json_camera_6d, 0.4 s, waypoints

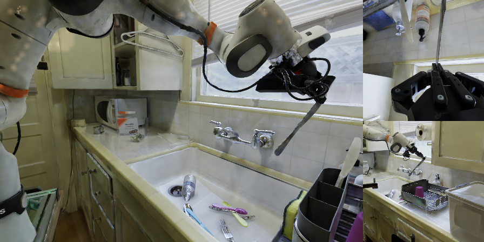R 417 -67 533, 74 59 34, -31 -15 94, 2. Camera 556, 1 -98 -19
{"arm": {"position": [0.417, -0.067, 0.533], "rotation": [-0.600, 0.796, -0.073, -0.314, -0.150, 0.938], "gripper": 0.002}}

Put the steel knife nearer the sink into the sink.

{"arm": {"position": [0.321, 0.043, 0.623], "rotation": [-0.859, 0.508, 0.068, -0.176, -0.417, 0.891], "gripper": 0.000}}
